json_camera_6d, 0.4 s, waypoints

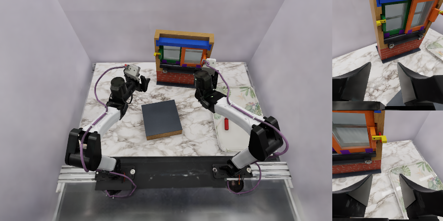R 214 -176 906, 30 -71 64, 95 17 -26, 60. L -119 -175 900, 48 -75 47, 88 41 -24, 60. Camera 949, 0 -50 -87
{"right": {"position": [0.214, -0.176, 0.906], "rotation": [-0.076, -0.685, -0.725, 0.950, 0.172, -0.262], "gripper": 0.060}, "left": {"position": [-0.119, -0.175, 0.900], "rotation": [0.016, -0.522, -0.853, 0.879, 0.415, -0.237], "gripper": 0.060}}

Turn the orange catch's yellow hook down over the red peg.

{"right": {"position": [0.204, -0.190, 0.879], "rotation": [0.013, -0.598, -0.801, 0.958, 0.237, -0.162], "gripper": 0.060}, "left": {"position": [-0.119, -0.175, 0.899], "rotation": [0.016, -0.520, -0.854, 0.878, 0.415, -0.236], "gripper": 0.060}}
